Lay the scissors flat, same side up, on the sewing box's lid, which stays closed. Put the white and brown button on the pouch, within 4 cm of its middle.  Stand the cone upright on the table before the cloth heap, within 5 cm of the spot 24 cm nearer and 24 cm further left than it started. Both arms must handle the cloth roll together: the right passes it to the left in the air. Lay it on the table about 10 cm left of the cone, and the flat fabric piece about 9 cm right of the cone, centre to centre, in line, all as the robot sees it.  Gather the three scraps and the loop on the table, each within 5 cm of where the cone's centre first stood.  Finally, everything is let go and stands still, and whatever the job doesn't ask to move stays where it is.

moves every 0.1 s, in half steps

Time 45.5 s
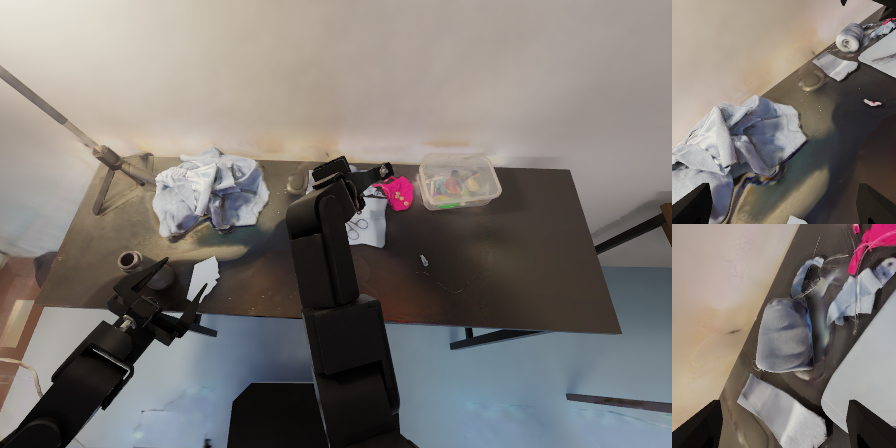C565 R500645344508574567539560430060e512628246 L437624287538527588577543453071e359617196

R484536529491508511500e488476529 L531476515515518507500
R490524529496506504500 L527478512515516507500
R493518515494504505500 L539474517519518510500
R486508501 L553472516525524512500
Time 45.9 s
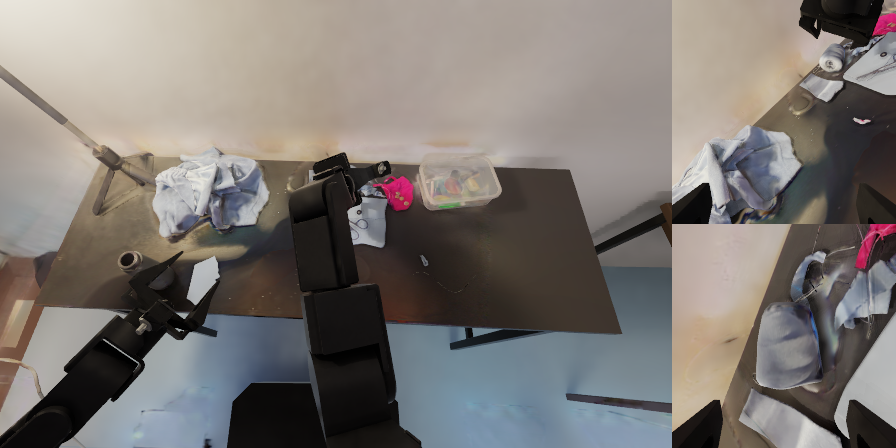C565 R500648348509575565534559427060e511625249 L443622289548522585567553449071e359617201

R488506497e515496507 L563470519525528510500
R490504499e521496510 L559472519523524508500
R508496505501498494500 L541476515520518506500
R516498505 L535482515512512501500
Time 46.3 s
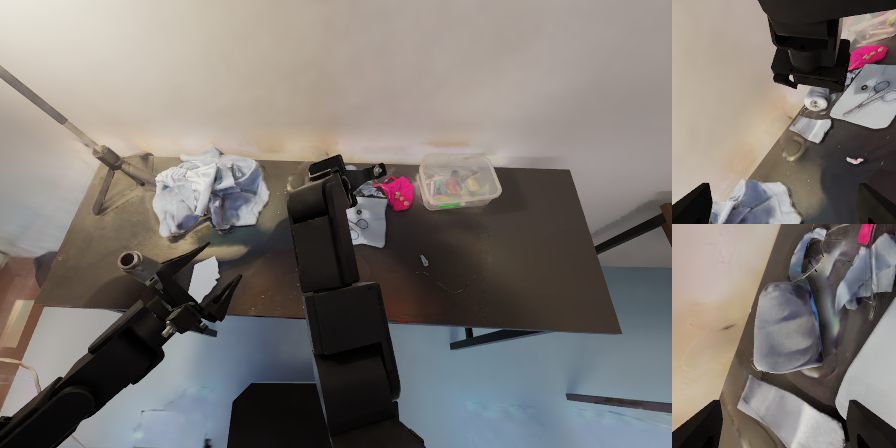C565 R497649347507576565534559427060e512625250 L453620291559514579556563447071e362618208

R508496503 L529484518510508503500
L528482520510508501500
Re523496508 L523480518510506501500
Re525496510 L519484514508504501500
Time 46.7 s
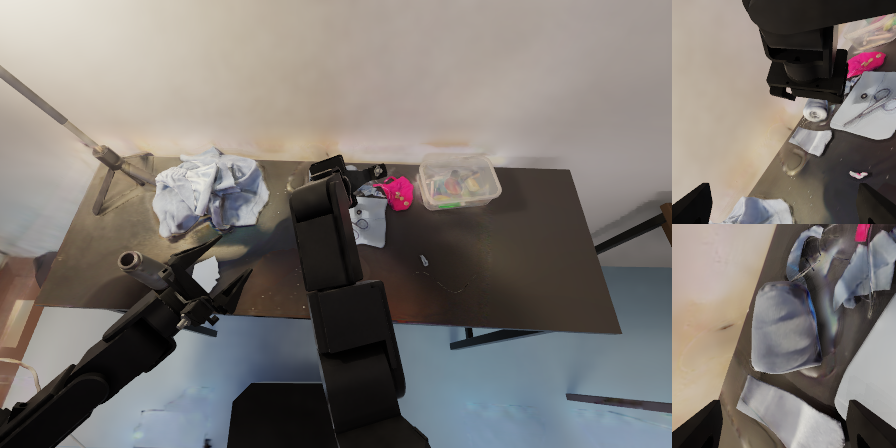C565 R498650347507576564533559426060e514624250 L457620294561513578554565447071e364619212

R506494502 L519482512508506499500
R498496502 L519482512508506501500
R494498499 L517482513508504501500
R494500499 L517480511508504501500
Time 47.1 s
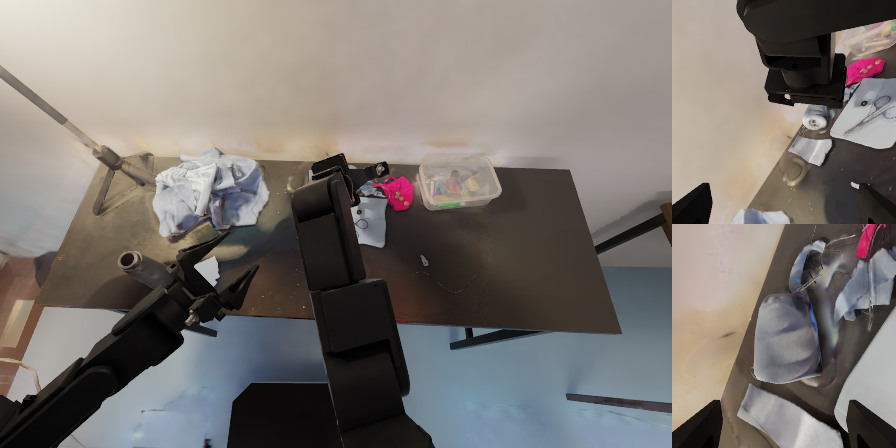C565 R498649348508576565534559427060e516624251 L460620295563511577552567447071e366620214

R494500499 L513484507506504501500
Re514498505 L507482507506504499500
Re516498505 L506482504506502499500
R510498501 L504482504
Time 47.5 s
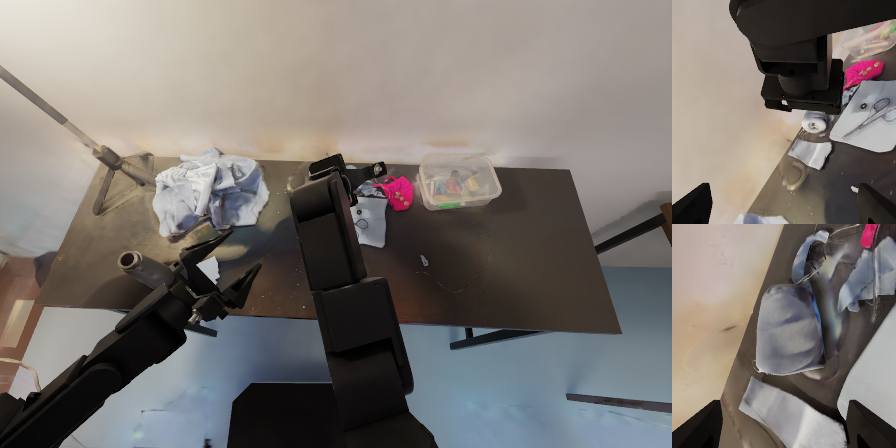C565 R498649348507576565534559427060e517624252 L461620296564511576552567447071e366620215

R504500500 L506482502
L506482502
L504484502
L504490500
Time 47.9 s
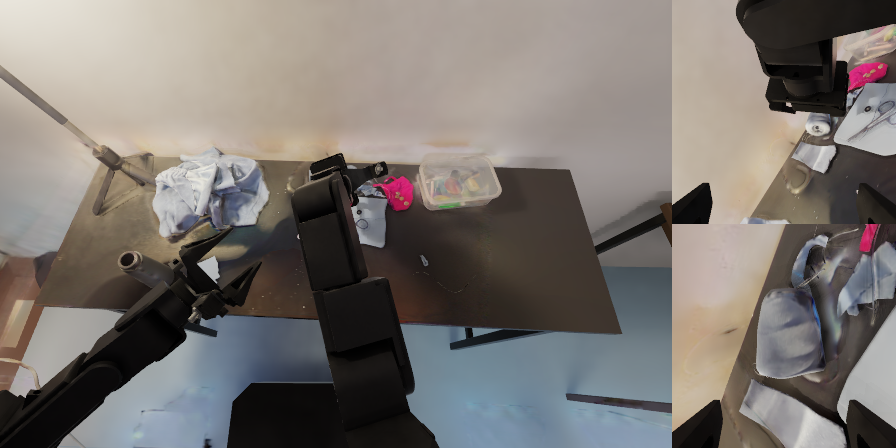C565 R498649348507576565534559427060e517624252 L461619296564510576552568448071e366620216

L504492498
L502496498
L500496500
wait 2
R503514508
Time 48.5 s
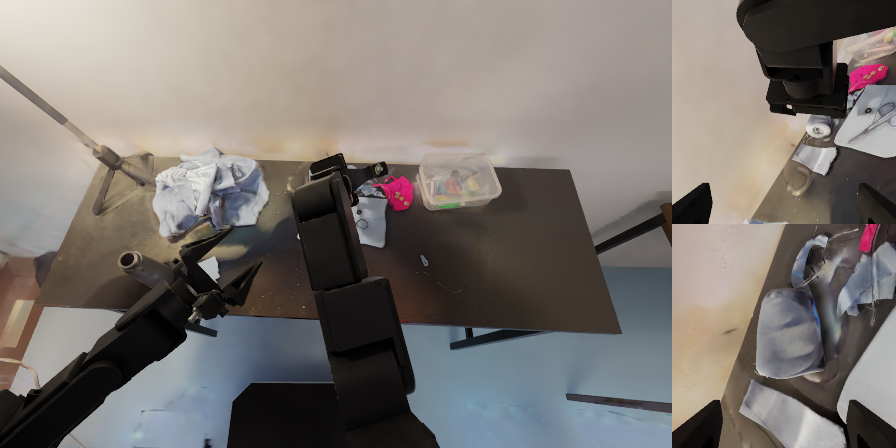C565 R498649348507576565534559427060e517624252 L461618296564509576552568448071e366620216

R507526517500502500500
R509538517
R509540513494504501500
R503530506496504502500
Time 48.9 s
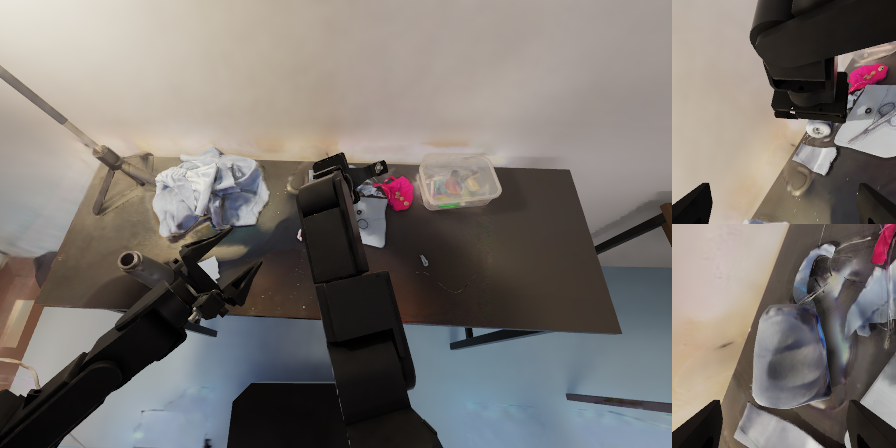C565 R499653352509575565534559427060e518622253 L461618296564509576552568448071e366620216

R499522506e513492509
R495522508e517490511
R511518511
R510514505
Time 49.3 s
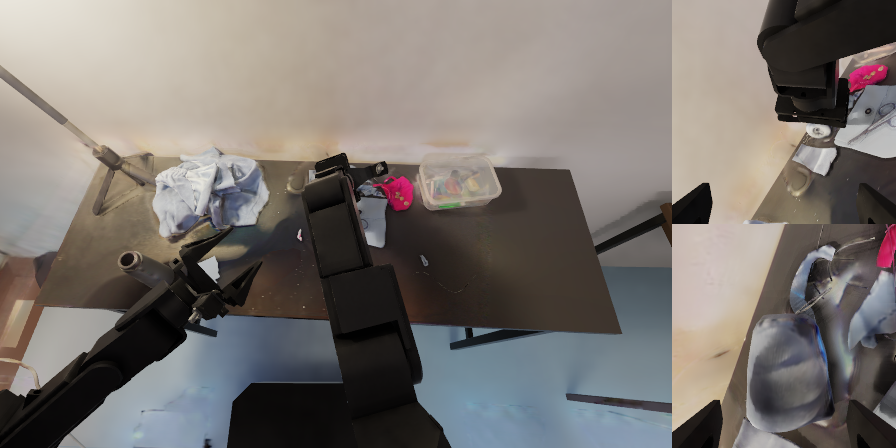C565 R500656354509575565533559427061e520621255 L461618296564509576552568448071e366620216

R498516502
R498516506
R499518508
R499516508e513488513
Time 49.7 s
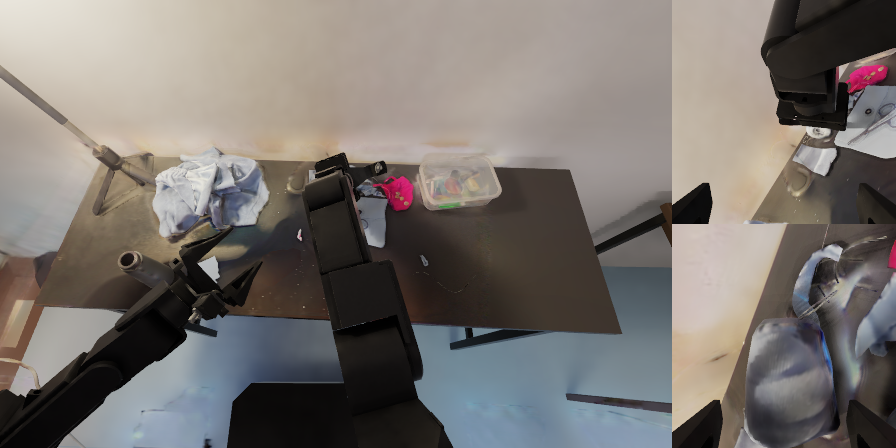C565 R499658355508575565532560427061e520620256 L461618296564509576552568448071e366620216

R500514502e515492509
R510508501
R504506498
R498504498
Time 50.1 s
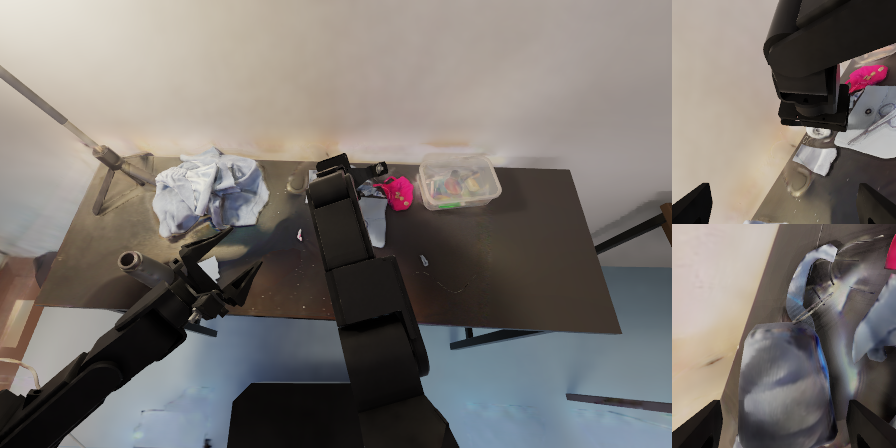C565 R500659356509576565532559426061e522619257 L461618296564509576552568448071e366620216

R498504498
R498504498
R498504498
R496504498
R496502498
R496502498
hold
R498502498498498500495
R498500500500498500495
R500500500500500500491
R502502498500502500491
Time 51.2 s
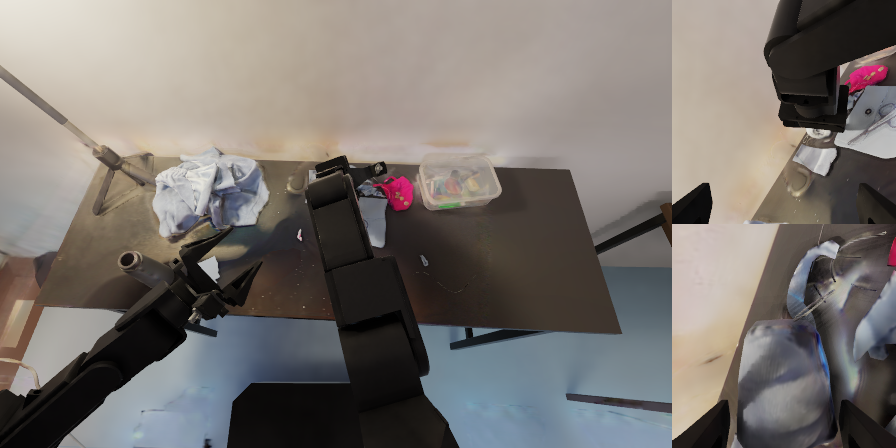C565 R500659356509576565533559426051e522619257 L461618296564509576552568448071e366620216

R500500500500500502491
R500500500498500502491
R502498502500500500491
R500500500500500500491
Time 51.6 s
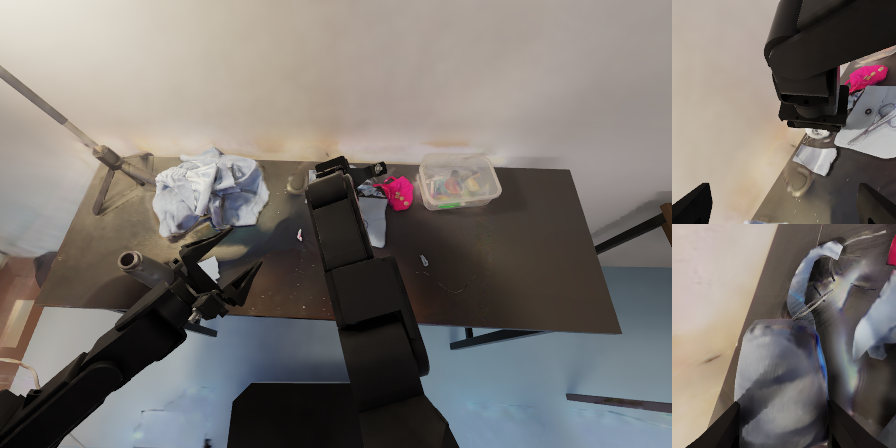C565 R499660356509576564533559426039e522619257 L461618296564509576552568448071e366620216

R500500500500500500491
R500500500500500500495
R500500500500500500495
R500476500500500500495
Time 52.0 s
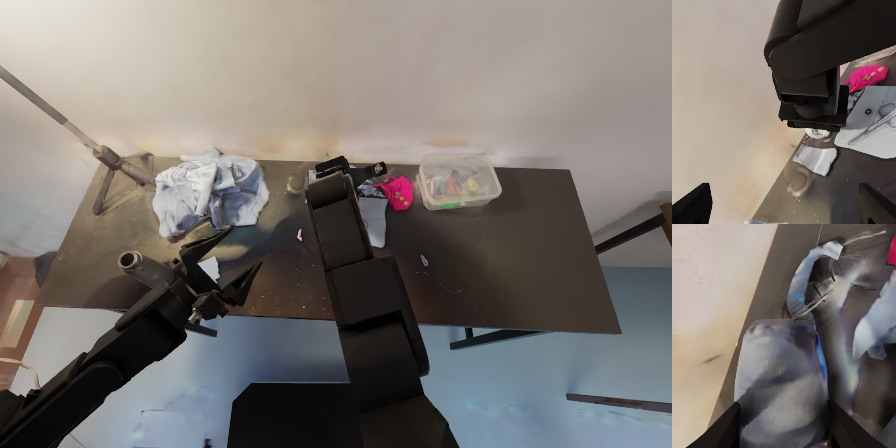C565 R499660355509577564533558426039e522619258 L461618296564509576552568448071e366620216

R500454500500500500506
R499434508
R499422514508500501500
R501440514508500499500
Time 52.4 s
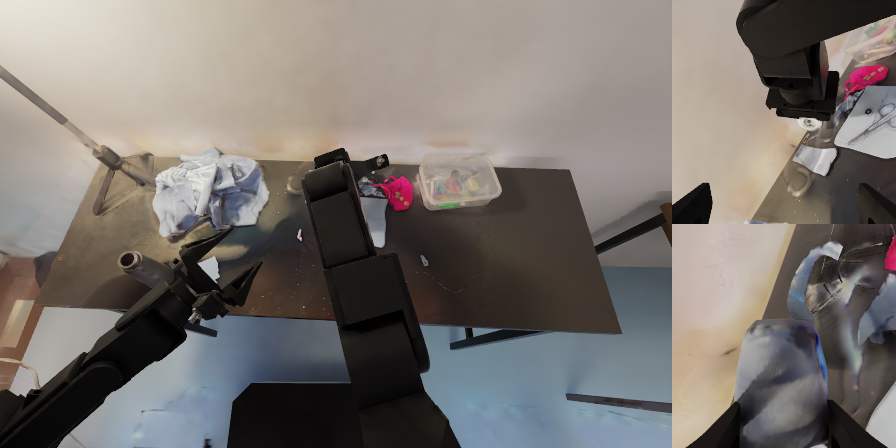C565 R499651355509577563532558425039e522618259 L461618296564509576552568448071e366620216

R501468512506498499500
R502490504
R504496502
R506496502
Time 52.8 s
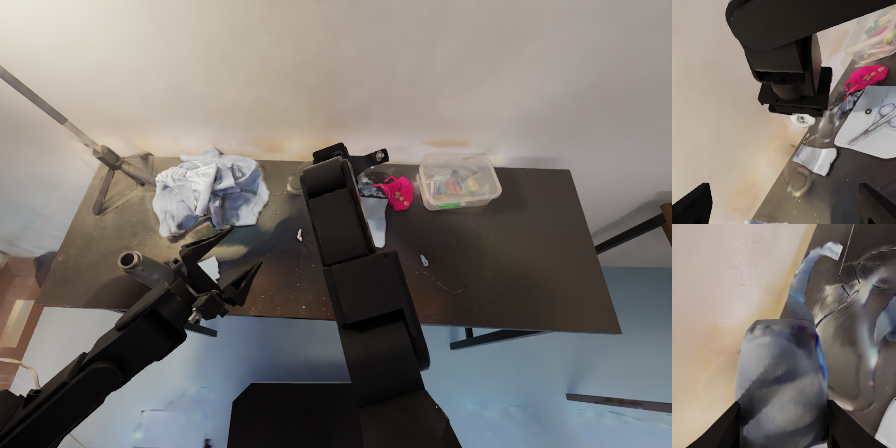C565 R499649355508577564533558426039e522617259 L461618296564509576552568448071e366620216

R506496502
R506496502
R506496502
R502494502
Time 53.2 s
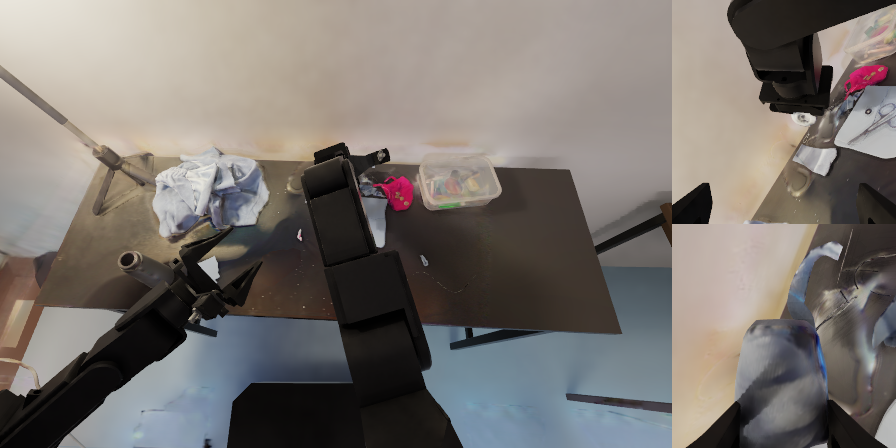C565 R499649355508576564533558426039e522617259 L461618296564509576552568448071e366620216

R500494502
R500496502
hold
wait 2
R497494494497486494500
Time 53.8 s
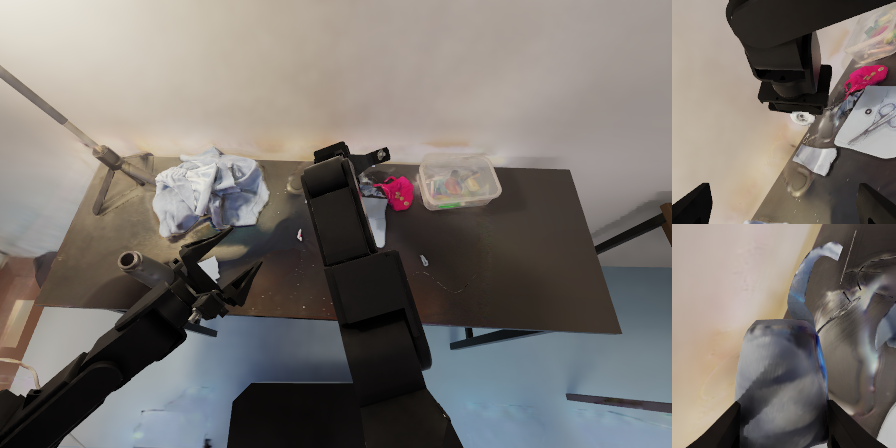C565 R499649355507577563535558426039e524617260 L461618296564509576552568448071e366620216

R495490488493472487500
R501482490498468482500
R503480492498468482500
R497482490498466482500
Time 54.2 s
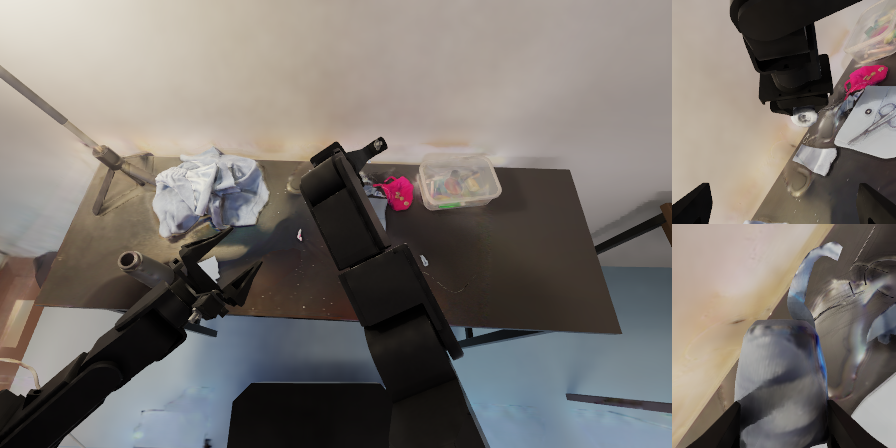C565 R498647352500580560557550434039e533612263 L461618296564509576552568448071e366620216

R495482490498466482500
R495484488496466482500
R495484488495466484500
R493484487497466484500
